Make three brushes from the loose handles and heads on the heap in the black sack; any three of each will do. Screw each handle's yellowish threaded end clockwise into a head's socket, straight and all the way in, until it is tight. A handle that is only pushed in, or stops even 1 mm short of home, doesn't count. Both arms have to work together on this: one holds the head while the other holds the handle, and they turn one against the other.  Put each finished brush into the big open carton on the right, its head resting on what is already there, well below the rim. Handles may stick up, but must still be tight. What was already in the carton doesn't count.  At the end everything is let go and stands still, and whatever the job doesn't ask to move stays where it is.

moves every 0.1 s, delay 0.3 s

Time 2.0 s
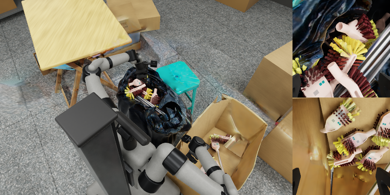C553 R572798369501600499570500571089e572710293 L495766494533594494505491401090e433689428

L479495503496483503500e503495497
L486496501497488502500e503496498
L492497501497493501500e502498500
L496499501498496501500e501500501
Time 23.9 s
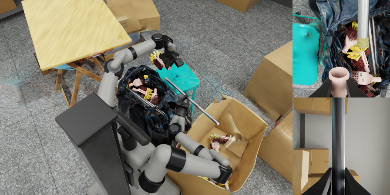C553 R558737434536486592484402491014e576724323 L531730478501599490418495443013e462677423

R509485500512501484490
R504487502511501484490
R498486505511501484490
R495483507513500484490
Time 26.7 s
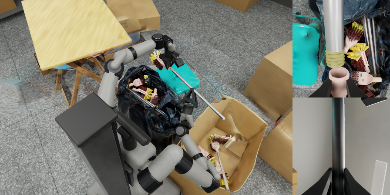C553 R564725436524442578445426462014e571751321 L532731477501599490418495443013e462677423

L504498495
L504499495e505495493
L505499493e506495493
L507497494
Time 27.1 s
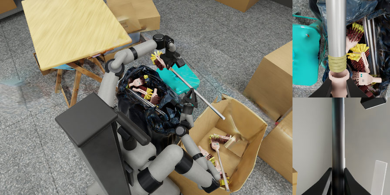C553 R564725436524442578445426462014e571751321 L533730477501600490418495443013e463677422

L507495494
L506498494
L506499494
L507500493
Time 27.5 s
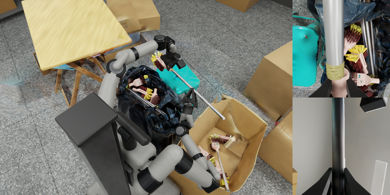C553 R564725436524442578445426462014e571751321 L533730475499600490418494442013e464675421

L507500492
L506501492
L505501493
L503501496e504498496
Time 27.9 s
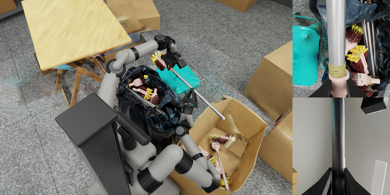C553 R564725436523442578445426462014e571751321 L534730475500600491419495442013e464675420

L503501496
L504501496
L503500497
L502500497
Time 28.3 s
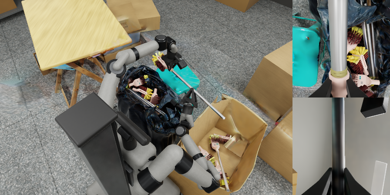C553 R563725437523442578445426462014e571751321 L534730474500600491419494441013e464675419

L502500497
L502501498
L502501498
L502500498
L501500498
L501500498
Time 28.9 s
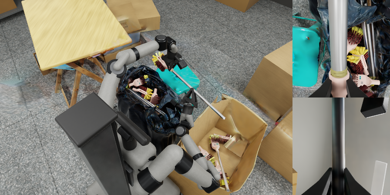C553 R563725436523442578444426462014e571751321 L535730474500600491419495442013e465674419

hold
hold
hold
hold
R499500501495499507490 L501500499502500496490
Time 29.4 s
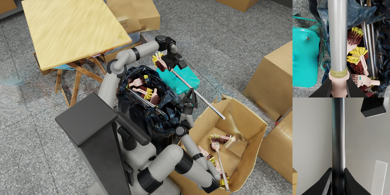C553 R564725436524442578445426462014e572751320 L535730474500600490419495442013e464674419

R498501503490500514490 L502500500505500492490
R497500503488500517490 L501499500506500490490
R495500503488499516490 L500498500506499491490
R496499502489499516490 L500497499506499491490
R496499501489499517490 L501497499506499490490
R496500501488499517490 L501497500506499490490
